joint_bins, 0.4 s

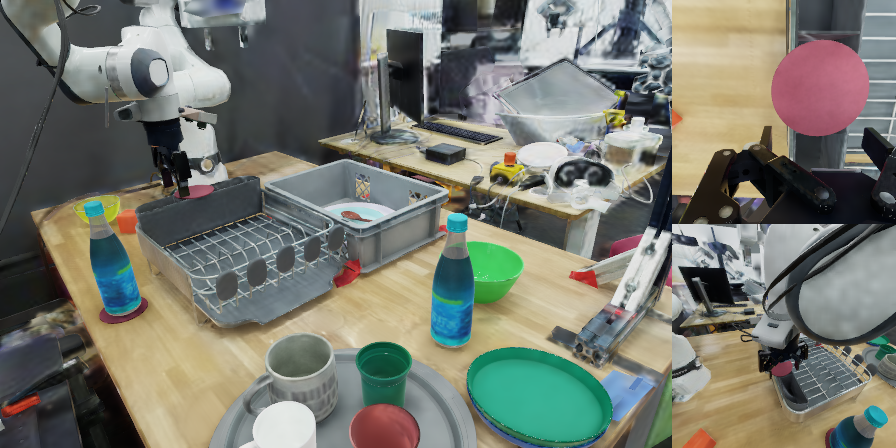R joints 35 37 11 -95 -9 132 -136, 486 482 168, 0 0 -100, 8 -100 0, 88. Camera 236 -520 515, 51 75 -42, 81 -58 -6

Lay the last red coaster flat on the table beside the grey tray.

129 133 127 128 127 132 129 254
